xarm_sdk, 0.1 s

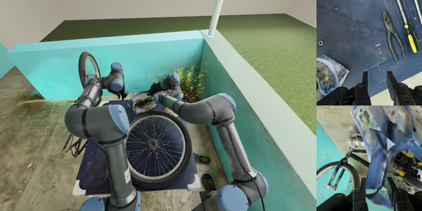R 827 46 122, 27 67 -69, -96 17 -20, 31. L 748 268 157, 5 12 -99, 43 89 13, 28. Camera -88 15 969, 67 -4 -74, -7 -100 -2
right.set_servo_cartesian([827.0, 45.8, 122.5, -163.5, 44.0, -88.4])
right.set_gripper_position(305)
left.set_servo_cartesian([747.7, 268.2, 156.5, 172.5, -0.3, 154.2])
left.set_gripper_position(274)

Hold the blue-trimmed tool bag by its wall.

right.set_servo_cartesian([826.6, 43.8, 120.5, -163.6, 43.9, -88.5])
right.set_gripper_position(0)
left.set_servo_cartesian([752.0, 207.3, 169.7, 169.6, 0.2, 145.0])
left.set_gripper_position(284)
